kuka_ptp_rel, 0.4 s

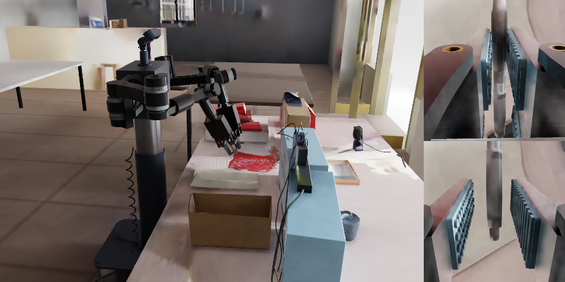R joints 1 52 -108 71 68 -1, 436 -94 162, 42 25 -87, 89 -31 34, 25. L joints -7 92 -66 97 -78 40, 458 -30 167, 31 -15 -94, 89 -31 34, 10. Camera 522 -1835 852, -10 93 -34, 99 11 0

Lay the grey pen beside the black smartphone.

R: PTP_REL {A1 0.04, A2 0.09, A3 0.04, A4 -0.04, A5 0.04, A6 -0.08}
R: GRIP(5.3)
L: PTP_REL {A1 0.00, A2 0.00, A3 -0.01, A4 -0.05, A5 -0.05, A6 0.07}
L: GRIP(7.7)
